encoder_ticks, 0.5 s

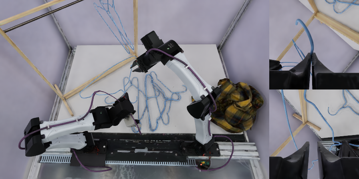R joints 40 116 134 -73 -7 89, 336 53 298, 34 46 -82, -62 -54 -56, 17. L joints -66 61 42 -26 -34 102, 229 94 202, 74 -32 -59, -16 77 -62, 3. Camera -160 16 962, 49 4 -87, 3 -100 -3
2501,3373,3575,1212,1967,3064,17,1293,2739,2522,1755,1660,3203,3

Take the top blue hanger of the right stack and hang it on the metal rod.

2473,3424,3608,1178,1939,2894,17,1429,2573,2456,1825,1777,3166,0
